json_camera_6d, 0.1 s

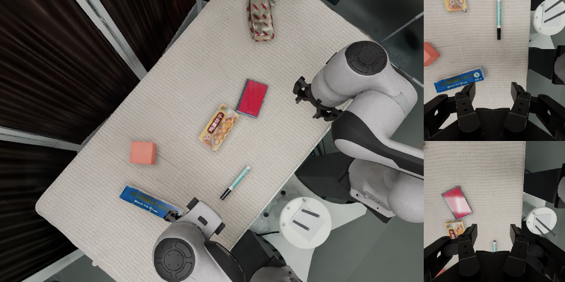R 260 -92 929, -3 17 99, 73 67 -9, 51. L -52 223 881, 3 10 99, 75 66 -8, 55. Camera 1190, 0 -10 -99
{"right": {"position": [0.260, -0.092, 0.929], "rotation": [0.678, -0.721, 0.145, 0.735, 0.673, -0.088], "gripper": 0.051}, "left": {"position": [-0.052, 0.223, 0.881], "rotation": [0.666, -0.744, 0.055, 0.745, 0.661, -0.084], "gripper": 0.055}}

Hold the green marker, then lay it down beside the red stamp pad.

{"right": {"position": [0.241, -0.065, 0.954], "rotation": [0.682, -0.710, 0.176, 0.729, 0.678, -0.094], "gripper": 0.051}, "left": {"position": [-0.049, 0.218, 0.905], "rotation": [0.669, -0.743, 0.000, 0.741, 0.667, -0.083], "gripper": 0.055}}
